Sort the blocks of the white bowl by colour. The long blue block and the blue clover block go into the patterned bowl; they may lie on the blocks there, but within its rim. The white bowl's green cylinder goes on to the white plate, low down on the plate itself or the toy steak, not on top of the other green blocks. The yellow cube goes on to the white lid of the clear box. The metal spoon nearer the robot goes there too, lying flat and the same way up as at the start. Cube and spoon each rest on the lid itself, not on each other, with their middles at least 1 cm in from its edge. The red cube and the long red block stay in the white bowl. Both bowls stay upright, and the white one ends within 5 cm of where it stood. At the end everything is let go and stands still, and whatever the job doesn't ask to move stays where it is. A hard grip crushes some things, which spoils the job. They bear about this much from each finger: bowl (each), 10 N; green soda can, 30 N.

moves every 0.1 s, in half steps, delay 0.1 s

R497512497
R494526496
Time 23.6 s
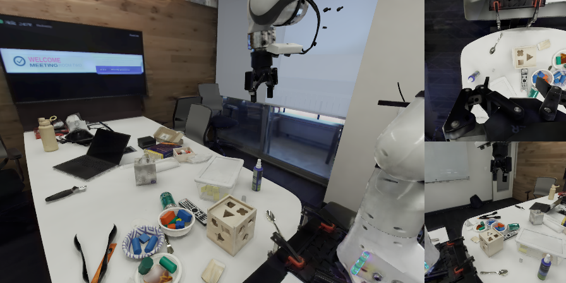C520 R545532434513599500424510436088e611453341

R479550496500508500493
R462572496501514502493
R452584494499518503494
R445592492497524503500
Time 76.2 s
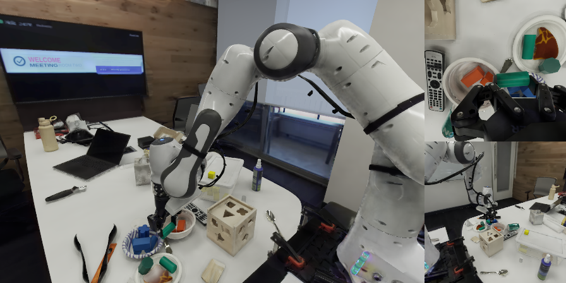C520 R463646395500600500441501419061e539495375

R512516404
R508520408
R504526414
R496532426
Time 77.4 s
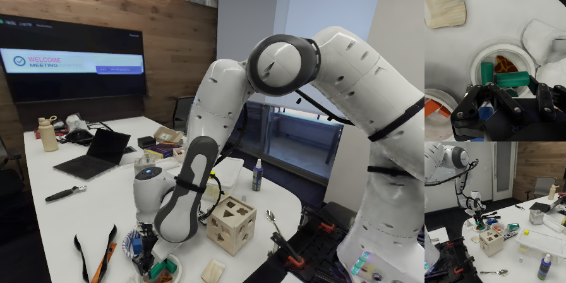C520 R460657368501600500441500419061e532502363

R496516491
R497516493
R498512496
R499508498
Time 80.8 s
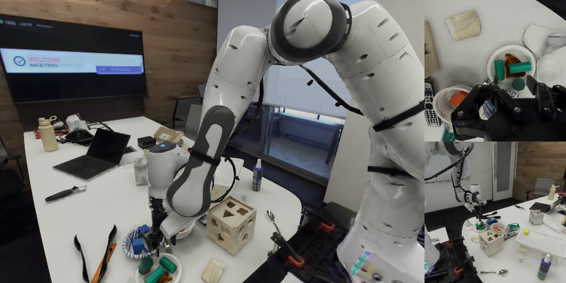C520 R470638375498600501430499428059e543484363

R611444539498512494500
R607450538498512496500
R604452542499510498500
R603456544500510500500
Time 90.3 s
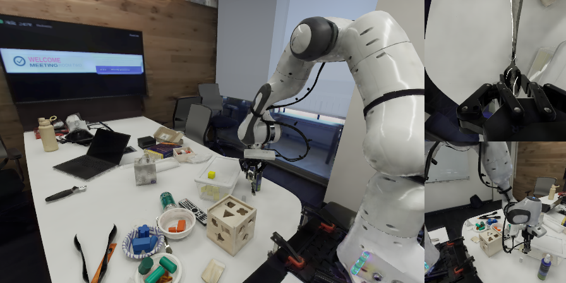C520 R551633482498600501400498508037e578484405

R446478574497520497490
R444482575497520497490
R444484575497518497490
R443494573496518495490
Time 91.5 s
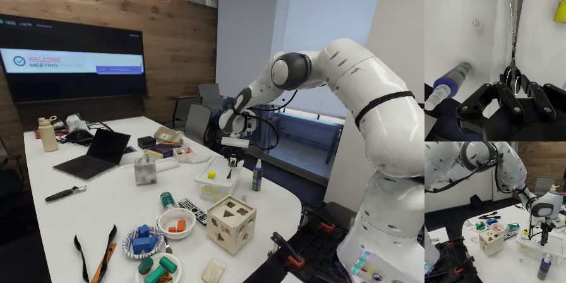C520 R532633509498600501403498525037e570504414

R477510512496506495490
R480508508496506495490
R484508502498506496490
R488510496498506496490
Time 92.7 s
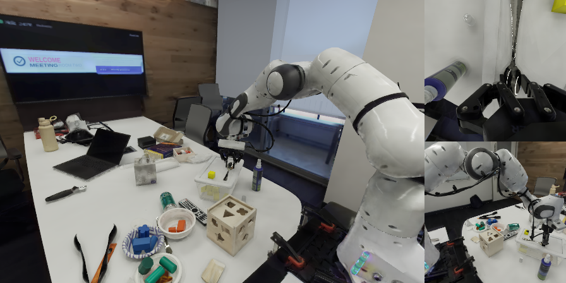C520 R529636511499600500404499526037e568510415

R498498494
hold
hold
hold
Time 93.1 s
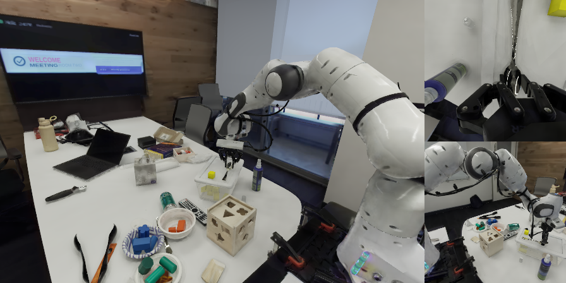C520 R528636510500600500404500527037e567510415

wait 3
R495504504
R492508506
R492510506
R493512503
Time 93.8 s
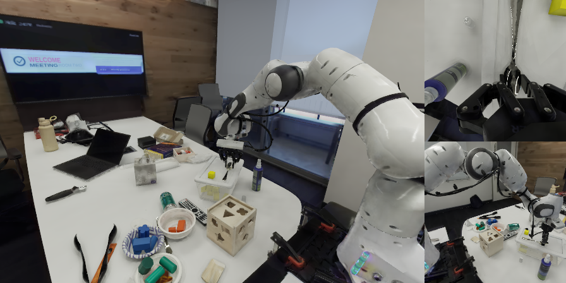C520 R528637511500600500404500527037e567511415

R494510502500500500514
R494506502501500502514
R494504502501500502514
R496504500501502502508
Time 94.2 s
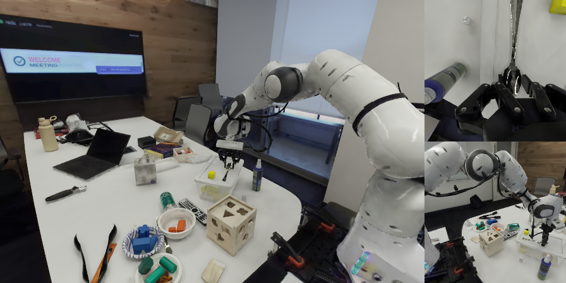C520 R528637511500600500404500527051e567512415

R503490486
R509474470
R509446470500500500538
R511418469500500500538
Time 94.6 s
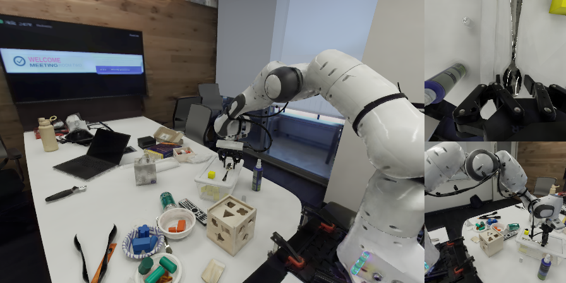C520 R528637510500600499404500528053e567510415

R509402475500500500535
R509396475500500500526
R514408475499500498516
R514424477498500496506
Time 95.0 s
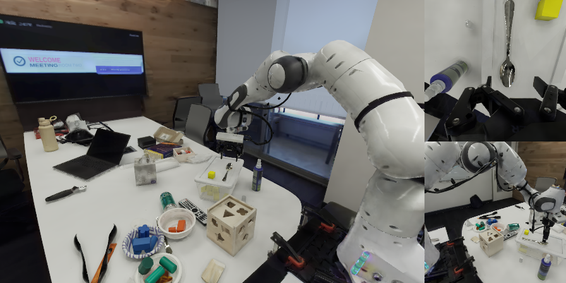C520 R527624511498600501404498528088e568503412

R516448476
R515464479
R515482483
R513492490
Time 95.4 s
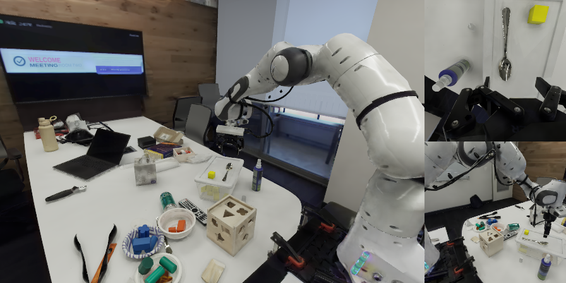C520 R527618511498600500404498528087e569499411

R511496495
R507498501
R505498507
R505498507
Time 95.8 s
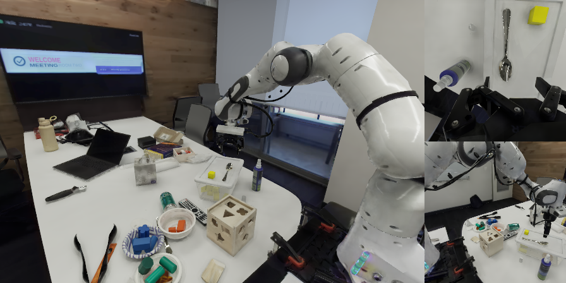C520 R527618510498600499404499528087e569499411

R507498506
R508500503
R508500503
R508500503
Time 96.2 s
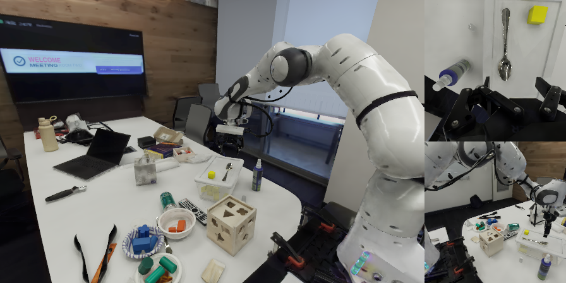C520 R527618511499600499404499528087e569500411

R508500503
R508500503
R505500502
hold
hold
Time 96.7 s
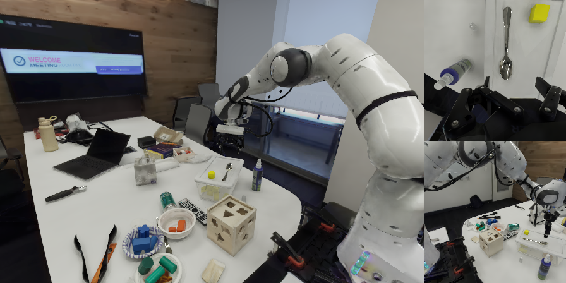C520 R527618511500600500404500528087e568500411

hold
hold
hold
hold
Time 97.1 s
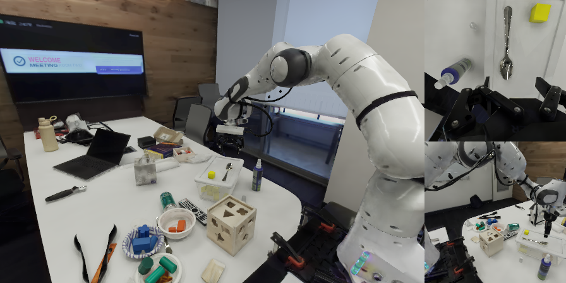C520 R527618511500600500404500528087e568500411

hold
hold
hold
hold
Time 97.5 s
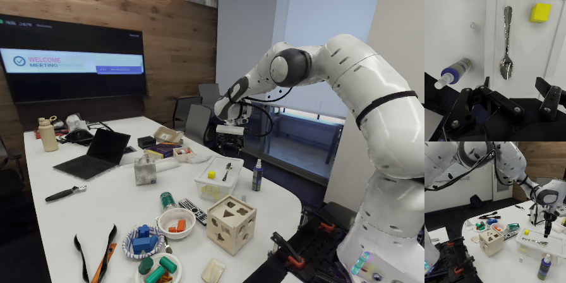C520 R527618511500600500404500528087e568500411

hold
hold
hold
hold
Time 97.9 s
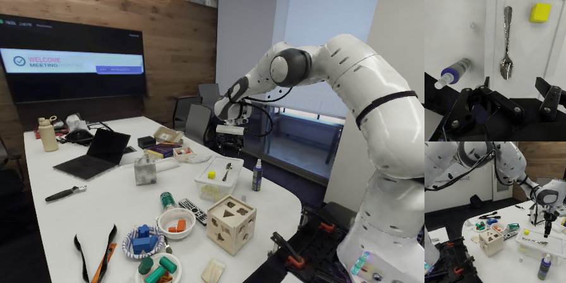C520 R527618511500600500404500528087e568500411

hold
hold
hold
hold
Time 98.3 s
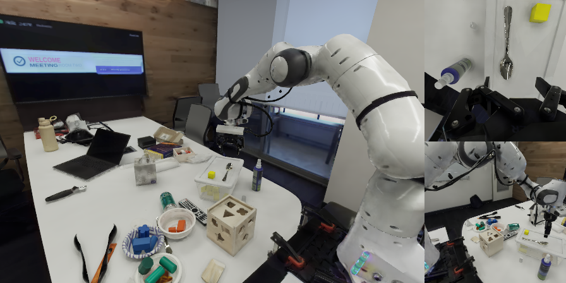C520 R527618511500600500404500528087e568500411

done
